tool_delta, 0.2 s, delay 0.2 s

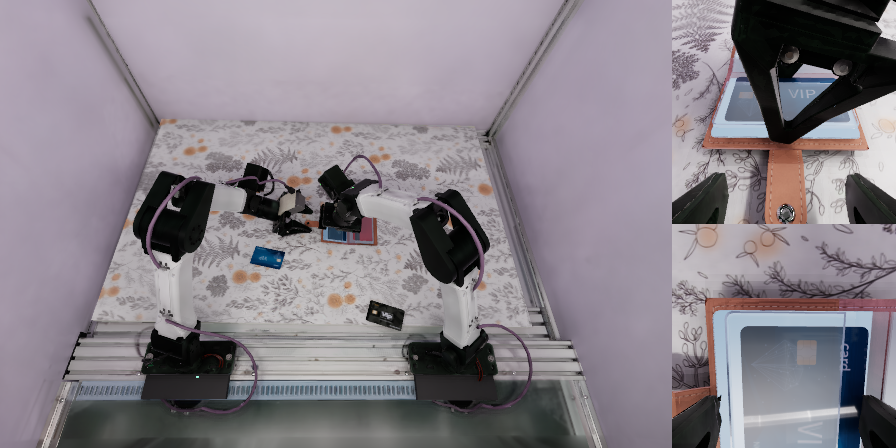R 35 827 468, -16 95 26, 98 17 -2, 67. L -45 812 470, 90 44 -3, -2 -2 -100, 58. Camera 850, 4 87 49, 100 -4 0

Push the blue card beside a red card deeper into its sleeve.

R502499491540498510496 L500500500500500500499
